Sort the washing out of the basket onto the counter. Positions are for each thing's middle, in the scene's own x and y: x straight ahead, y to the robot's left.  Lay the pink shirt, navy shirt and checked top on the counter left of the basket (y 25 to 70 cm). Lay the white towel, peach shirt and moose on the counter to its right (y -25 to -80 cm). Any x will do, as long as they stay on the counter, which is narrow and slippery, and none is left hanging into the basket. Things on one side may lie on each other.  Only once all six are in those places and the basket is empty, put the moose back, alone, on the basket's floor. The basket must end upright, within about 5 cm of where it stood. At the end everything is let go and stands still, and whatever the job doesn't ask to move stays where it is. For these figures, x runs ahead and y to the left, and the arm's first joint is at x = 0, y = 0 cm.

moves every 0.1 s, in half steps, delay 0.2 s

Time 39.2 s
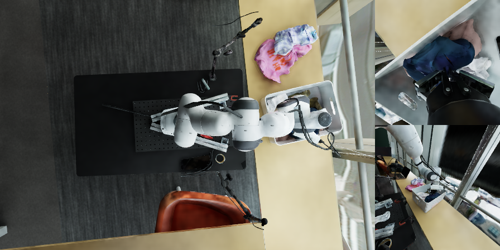C589 R664975261500600500407500536010e565844255

R496500495
R496498495
R496474495
R496448495
R498422497
R496400498
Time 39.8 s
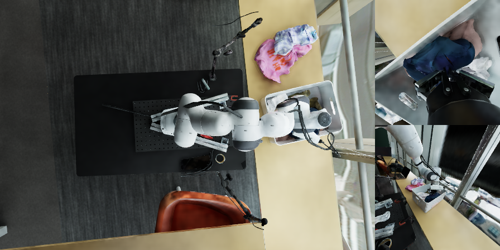C589 R664975261500600500407500536010e565843255

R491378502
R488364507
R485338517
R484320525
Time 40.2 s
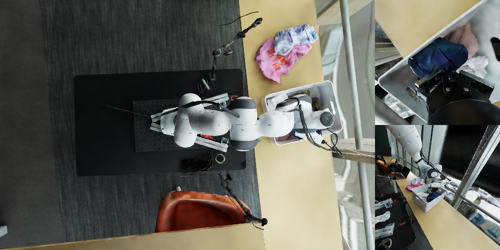C589 R666965259502600498407502536010e561840256

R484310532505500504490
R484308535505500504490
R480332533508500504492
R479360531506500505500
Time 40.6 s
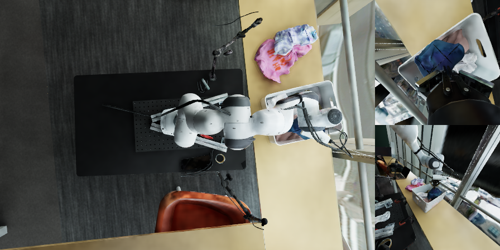C589 R667942261502600497407503537000e554834257

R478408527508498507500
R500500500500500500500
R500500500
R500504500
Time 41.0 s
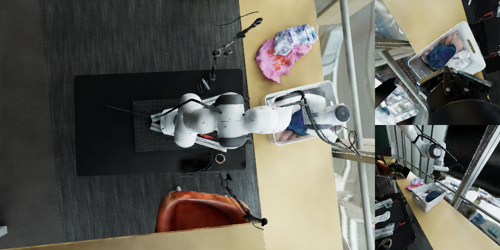C589 R667928262503600496407504537000e549831258

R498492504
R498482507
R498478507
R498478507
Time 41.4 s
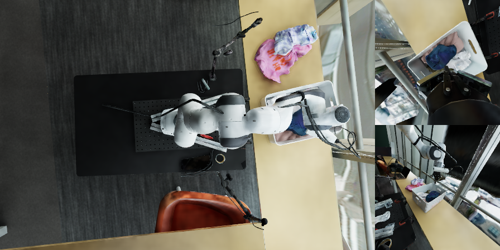C589 R667931261503600496407504538000e550831258

R498508517503488500540
R498536524504478502540
R497576532506468505540
R498612537508462507540
